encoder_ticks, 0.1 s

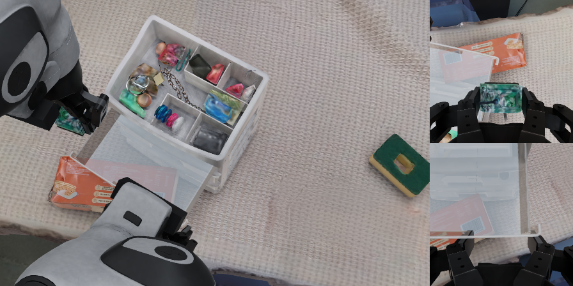R joints 9 -17 63 -157 -21 147 64, 206 88 142, 42 -15 -89, -35 -94 -1, 65. L joints -10 -31 8 -158 6 119 138, 319 243 227, -13 3 -99, 18 98 1, 46. Camera 108 -8 854, 32 6 -95, 17 -98 0
2151,1850,2760,261,1809,3718,2773,65,1936,1695,2133,251,2117,3407,3620,46

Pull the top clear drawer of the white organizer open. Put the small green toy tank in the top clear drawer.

2159,1847,2765,263,1816,3710,2779,50,1900,1652,2112,226,2099,3390,3620,20
